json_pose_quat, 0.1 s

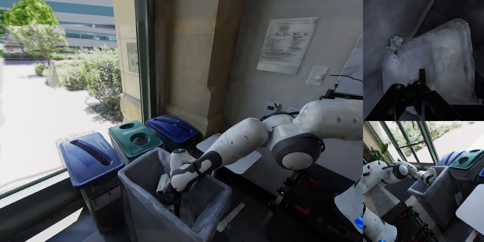R 558 330 -84, -18 12 -98, 68 -71 -20, 61. Camera 198 686 698, 65 -61 -44, -66 -75 6
{"arm": {"position": [0.558, 0.330, -0.084], "rotation": [0.087, -0.922, -0.372, 0.060], "gripper": 0.061}}

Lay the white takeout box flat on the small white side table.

{"arm": {"position": [0.557, 0.333, -0.070], "rotation": [0.089, -0.920, -0.377, 0.054], "gripper": 0.021}}
